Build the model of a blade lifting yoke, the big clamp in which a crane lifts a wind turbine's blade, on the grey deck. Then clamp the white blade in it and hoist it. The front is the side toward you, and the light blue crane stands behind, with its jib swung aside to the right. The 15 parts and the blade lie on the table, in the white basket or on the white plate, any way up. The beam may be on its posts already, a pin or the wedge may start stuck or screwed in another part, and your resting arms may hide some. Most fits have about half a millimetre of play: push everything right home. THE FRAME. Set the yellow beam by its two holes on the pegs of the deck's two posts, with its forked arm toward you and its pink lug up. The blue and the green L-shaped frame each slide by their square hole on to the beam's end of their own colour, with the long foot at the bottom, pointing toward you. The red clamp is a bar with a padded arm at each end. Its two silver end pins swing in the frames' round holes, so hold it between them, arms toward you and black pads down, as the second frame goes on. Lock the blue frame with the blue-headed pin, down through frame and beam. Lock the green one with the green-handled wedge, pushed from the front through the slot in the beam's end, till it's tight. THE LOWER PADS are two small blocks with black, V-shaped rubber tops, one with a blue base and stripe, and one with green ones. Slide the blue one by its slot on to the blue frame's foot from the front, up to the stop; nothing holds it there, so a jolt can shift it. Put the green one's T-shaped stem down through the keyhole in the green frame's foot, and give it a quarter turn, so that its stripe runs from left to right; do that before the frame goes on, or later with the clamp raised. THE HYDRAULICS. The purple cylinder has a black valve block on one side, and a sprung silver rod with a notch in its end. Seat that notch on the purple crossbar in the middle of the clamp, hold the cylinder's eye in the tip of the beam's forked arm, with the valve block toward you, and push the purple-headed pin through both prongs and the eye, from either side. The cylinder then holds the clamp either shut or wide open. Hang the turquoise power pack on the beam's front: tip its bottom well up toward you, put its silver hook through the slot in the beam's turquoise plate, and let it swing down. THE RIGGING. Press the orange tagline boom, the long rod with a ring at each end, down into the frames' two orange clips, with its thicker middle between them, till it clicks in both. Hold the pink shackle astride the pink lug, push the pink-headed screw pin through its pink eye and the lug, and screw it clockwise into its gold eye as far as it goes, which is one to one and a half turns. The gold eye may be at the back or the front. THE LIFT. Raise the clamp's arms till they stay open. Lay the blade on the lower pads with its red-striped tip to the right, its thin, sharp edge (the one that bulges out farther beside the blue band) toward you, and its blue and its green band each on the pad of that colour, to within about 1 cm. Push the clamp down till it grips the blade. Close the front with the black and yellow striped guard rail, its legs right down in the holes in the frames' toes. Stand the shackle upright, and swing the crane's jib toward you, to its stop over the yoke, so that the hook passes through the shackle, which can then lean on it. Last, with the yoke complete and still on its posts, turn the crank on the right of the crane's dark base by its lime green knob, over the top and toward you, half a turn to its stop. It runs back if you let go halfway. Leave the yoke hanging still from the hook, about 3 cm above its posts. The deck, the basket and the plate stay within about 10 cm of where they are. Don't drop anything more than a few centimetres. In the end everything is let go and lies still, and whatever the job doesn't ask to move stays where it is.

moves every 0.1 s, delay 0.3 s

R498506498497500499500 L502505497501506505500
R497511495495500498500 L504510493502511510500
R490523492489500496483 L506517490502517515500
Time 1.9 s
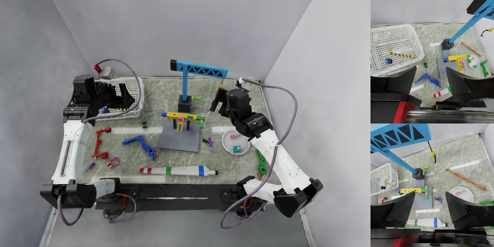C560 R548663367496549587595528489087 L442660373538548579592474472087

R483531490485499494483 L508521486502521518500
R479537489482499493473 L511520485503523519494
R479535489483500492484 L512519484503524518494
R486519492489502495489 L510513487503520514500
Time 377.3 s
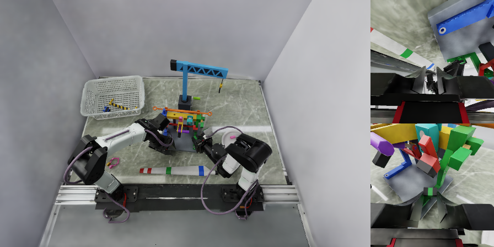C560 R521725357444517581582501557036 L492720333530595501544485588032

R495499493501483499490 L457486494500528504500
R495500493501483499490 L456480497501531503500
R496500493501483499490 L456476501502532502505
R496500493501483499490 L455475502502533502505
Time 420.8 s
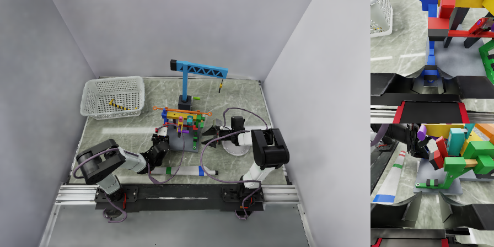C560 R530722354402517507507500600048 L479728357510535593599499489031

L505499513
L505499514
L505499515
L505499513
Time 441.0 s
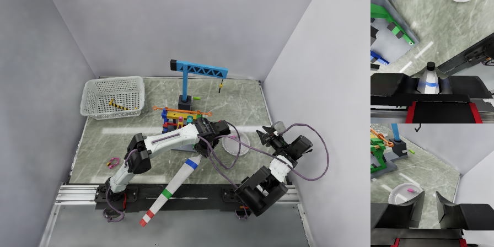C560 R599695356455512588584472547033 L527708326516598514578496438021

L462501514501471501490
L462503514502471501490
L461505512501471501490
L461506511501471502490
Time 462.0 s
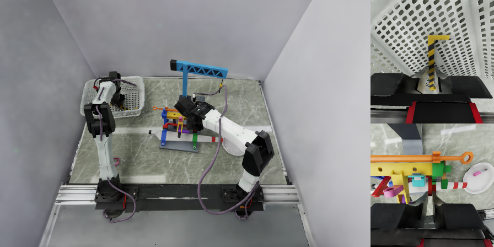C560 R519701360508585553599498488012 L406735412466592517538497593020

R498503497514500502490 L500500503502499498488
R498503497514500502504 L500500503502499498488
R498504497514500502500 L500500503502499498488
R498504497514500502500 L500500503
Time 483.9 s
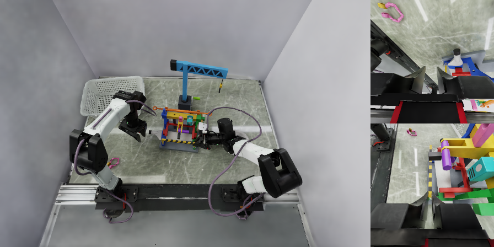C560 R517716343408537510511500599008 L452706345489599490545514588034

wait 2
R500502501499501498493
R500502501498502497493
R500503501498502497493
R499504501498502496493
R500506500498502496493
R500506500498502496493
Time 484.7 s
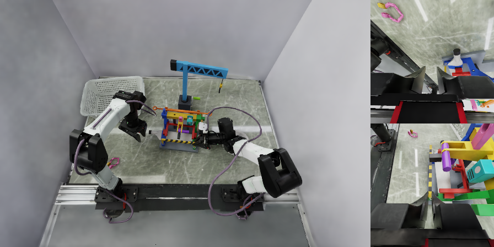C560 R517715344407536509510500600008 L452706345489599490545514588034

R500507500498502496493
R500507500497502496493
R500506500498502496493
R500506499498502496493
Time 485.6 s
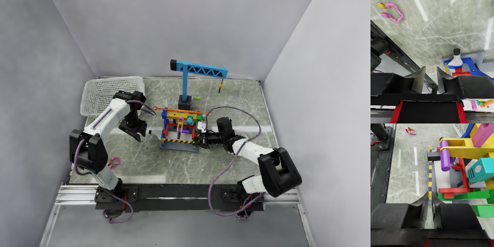C560 R517716344408539510512501599008 L452706345489599490545514588034

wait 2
R500500499
R500500500
R501501500
hold
R501502500
R501503500
R501504500500500501493
R501504500
R502505500
R502504500
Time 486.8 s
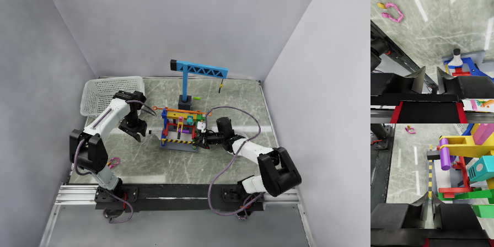C560 R517717344409540510512502599008 L452706345489599490545514588034

R502503500
R502503500
R502503500
R502503500
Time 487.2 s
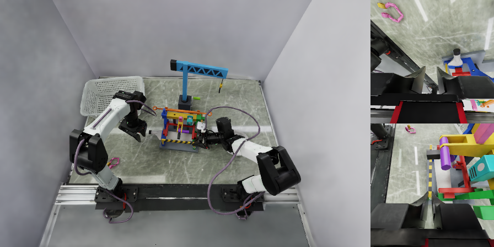C560 R516717344409539510511502599008 L452706345489599490545514588034

R502502499
R502502499
R502502499
R502501499
hold
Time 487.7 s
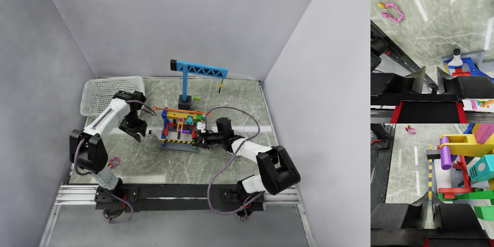C560 R516718344408539510511501599008 L452706345489599490545514588034

hold
hold
hold
R501501499
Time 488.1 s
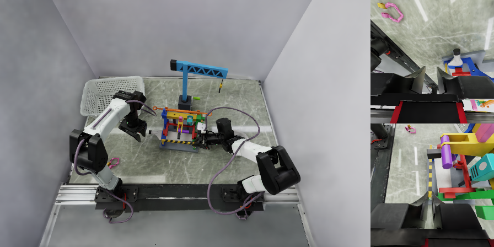C560 R517718344408539510511501599008 L452706345489599490545514588034

R501502500
R501503500500500501493
R501504500
R500505499
R500506500499500500493
R500506499
R500507499
R500507498498501499493
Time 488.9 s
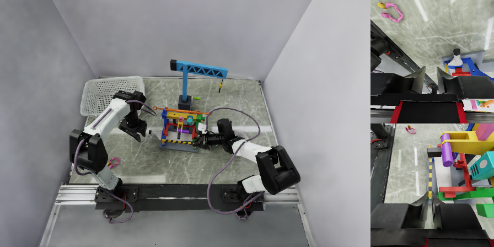C560 R517719344408538510511501599008 L452706345489599490545514588034

R500508498497501499493
R500507499497501499493
R500507499497501498493
R500506499497500498493
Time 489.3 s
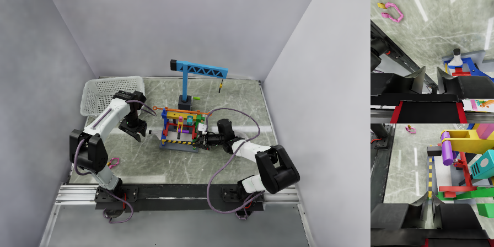C560 R517719344408537510511500599008 L452706345489599490545514588034

R500505498
R500505499
R500504498
R500504498
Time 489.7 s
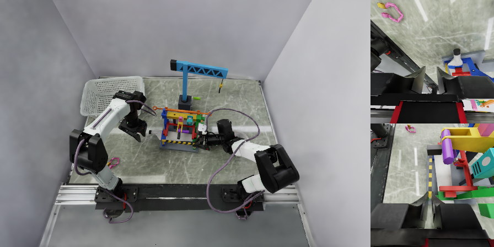C560 R517720344408538510511501599008 L452706345489599490545514588034

R500504499
R500503499
R500503499
R500502498
R500502498
R501502499
R501502499
R501502499
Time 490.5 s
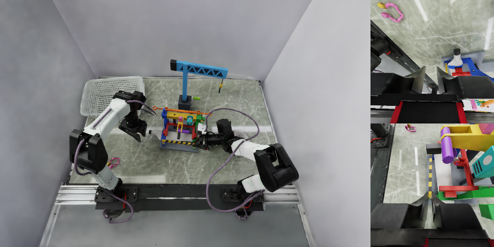C560 R517720344408538509511502599008 L452706345489599490545514588034

R500502499
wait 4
R500501499 L496502500499507499500
R500500499 L492505500499513498500
R500500498500500500517 L487508497497521498505
R500500498499500500517 L484512494495526497505
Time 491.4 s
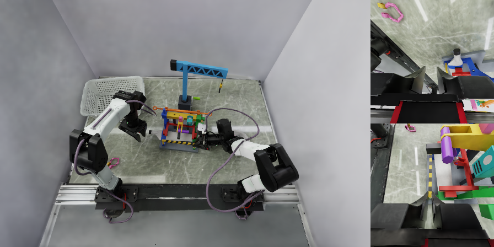C560 R517720344408538509511502599008 L452706345489599490546514588034

R500500499500500500516 L479515491494528497507
R497495500502498502500 L477518488492528498500
R500492500503497503500 L477518488492529497506
R503492498503497504500 L478517488492529497500
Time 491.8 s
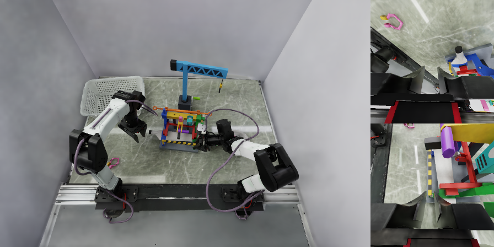C560 R518722343410542510513505599023 L450707344490599491561514578039

R510491496502496504500 L477517488493530497505
R515489495503496504500 L477518488492530497500
R521487492502495504500 L477518488492530497505
R522485488503494504500 L477517489493529497500
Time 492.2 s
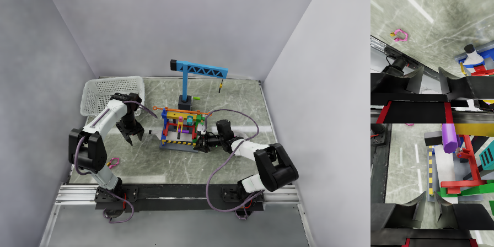C560 R519723343410543509513507599024 L445710342489599488579516559045

R526482484502494504500 L476517489493529498506
R529478483502494505500 L475517488493529498500
R527475482503495504500 L475517489493529498506
R522471483505494503500 L474517488493529498500
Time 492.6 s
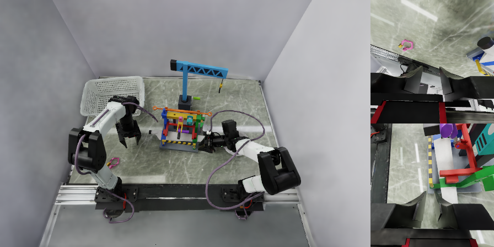C560 R526723342411544509514508599024 L440714339490598485592515535050

R518474485506493501500 L474516489493529498505
R517477488506492498500 L474515489493529498500
R521482490505491496500 L475515489493529498505
R524484491505491493500 L475515489493528498500
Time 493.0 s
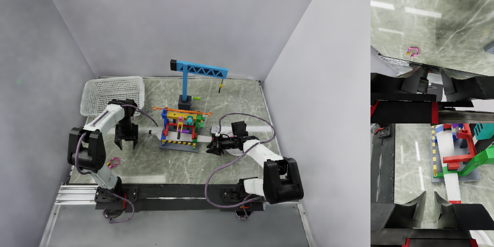C560 R536720337412546509514509599024 L434718337489598482599513509057

R532488494505491490500 L475515488493528498500
R536492495505491486500 L475514488493528498500
R542496498505490483500 L475513488494527498500
R545497500505489481500 L476513489494526498500
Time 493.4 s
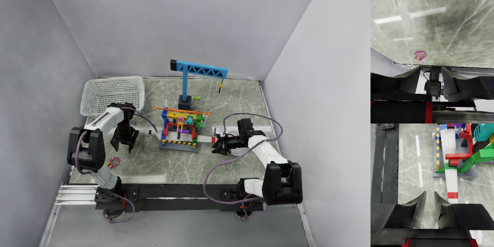C560 R542715336414551506509504599024 L429722334486597480598510483062

R537498501504490485500 L480510491495521498500
R537499505504491484500 L481510491495520498500
R538501509505491482500 L481511491495521498500
R533499511505493485500 L483510490495517499500
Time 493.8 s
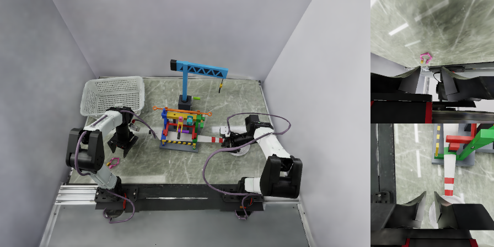C560 R555715337424564503504500600024 L423725331484596478591506459062

R534501517505494482505 L485508490495514499500
R535503521505494480505 L487507492496512500500
R533505526506493478505 L489506492497508500500
R530506530506493477500 L491505492497505500500
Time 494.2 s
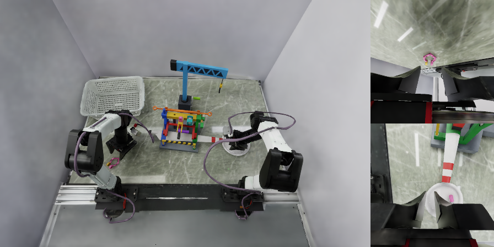C560 R565716340435576500497498600024 L420727330483596478583502444062

R523507533507492476500 L493503493498503501500
R517507536507492476500 L494503493
R510506537508492476500 L494503492
R507505535507495477500 L494503492
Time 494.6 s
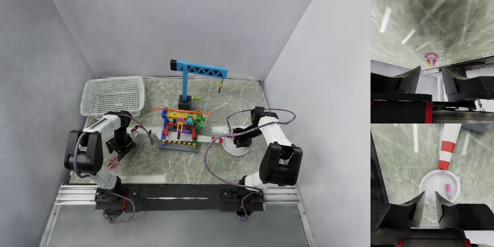C560 R574719345452588497491498600029 L418728330482596478578501438062

R505502528507497483500 L495503493
R503500525507498485500 L497501497
R501498523506499487500 L498501499
R498498523506499488500
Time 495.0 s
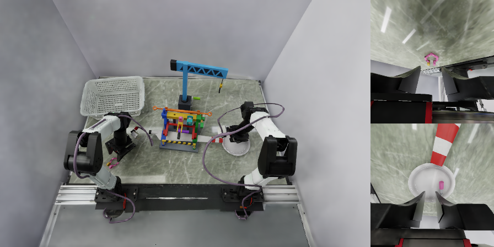C560 R575723352473596496479499598029 L417728328481596477578501437062

R497497520505499492500
R498496518505500493500
R497495516505500493500
R495496517505499493500
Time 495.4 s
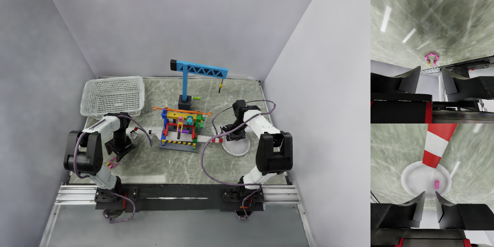C560 R575724356486599497475500597029 L417729328480595477577501437062

R495496515505499495500
R496496514505500496500
R496495514505500497500
R496494513505500498500
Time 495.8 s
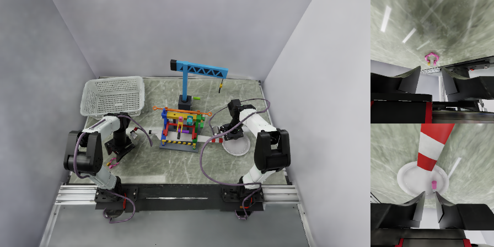C560 R574725358494600497473501596029 L417729328480595477577501437062

R496495512504500499500
R498494511504501500500
R498494511504501500500
R497494510504501501500
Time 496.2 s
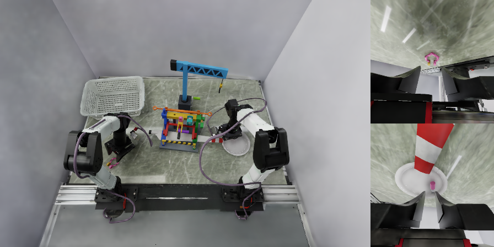C560 R574725359497600498472501596029 L417729328480595477577501437062

R497494510504501501500
R497495509503500501500
R498497506
R498499503
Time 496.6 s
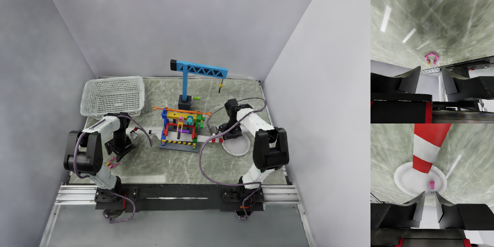C560 R574725360498600499472501596029 L417729328480595477577501437062

hold
hold
hold
hold
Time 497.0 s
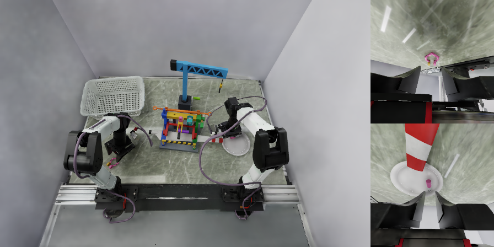C560 R573724362497600501472498596029 L417729328480595477577501437062

R501504500 L500504500
R502508500 L500507500
R503512498 L499512499
R504516496 L499515499
R505520493 L498517498
R505522491497500500500 L498517498
R505518493497500500500 L498513500
R504516494 L498511501
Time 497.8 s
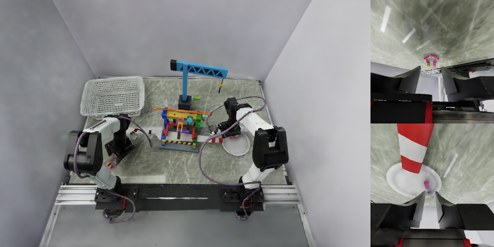C560 R573726363497600503472496596029 L416731327480595477578501437062

R503515494 L498510502
R504516492 L498511500
R504514492 L498509499
R504514491497499500500 L498509499
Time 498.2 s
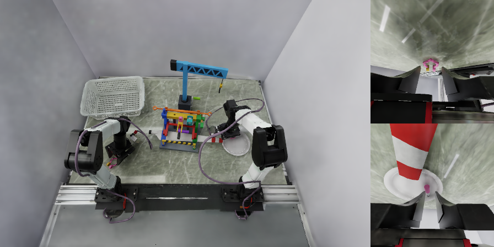C560 R573729363497600502472497596029 L416735326481595477578501438062

R504514492497499500500 L498509499498501500500
R504514491497499500500 L498507499
R504513491497500500500 L499506499
R504509492 L499503500
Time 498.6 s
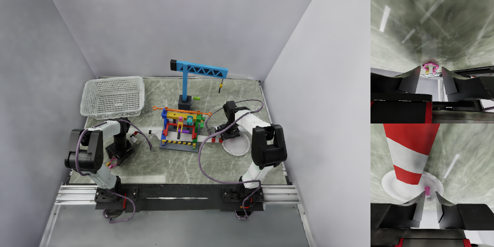C560 R573731363497600502472497596029 L416737326481596477578501438062

R504507492 L499503500
R504507491 L499502500
R504507491497499500500 L499502500
R503505492 L499502499
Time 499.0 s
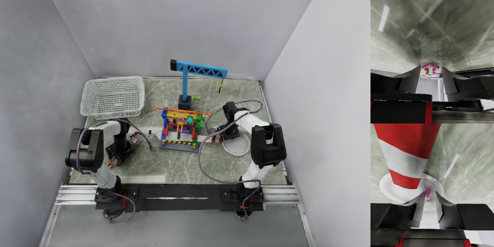C560 R573733363497600502472497596029 L415738326481595477578501438062

R503503495
R502501498
R501501498
R501501498499500500470 L500501500500500501460
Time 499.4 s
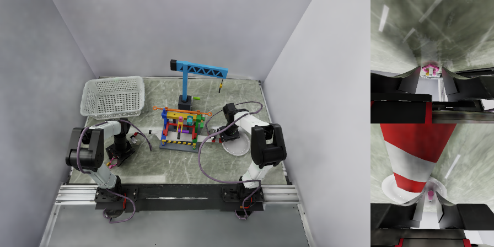C560 R573735361497600500472499596029 L415738325481595476578500437062

R501501498499500500470 L500501500500500501460
R500501498499500500481 L500501501501500500460
R500501498499500500485 L501500501501500500460
R500501498499500500485 L501500501501500500460
